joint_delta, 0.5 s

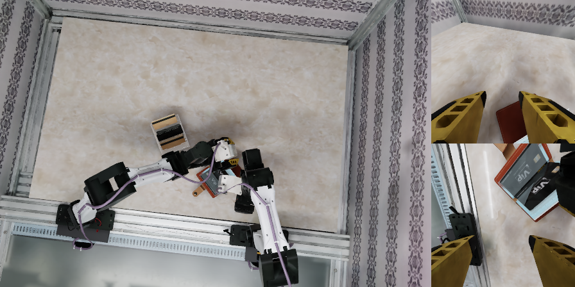R joints 15 69 48 -73 -12 -71, 139 -230 97, -14 17 -98, 99 -5 -15, 80. L joints -55 122 69 24 10 5, 279 -183 67, 32 -81 -49, -93 -37 0, 50. Camera 55 -150 1451, 18 2 -98, 11 -99 0

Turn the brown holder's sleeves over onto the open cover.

L505474499502505501501
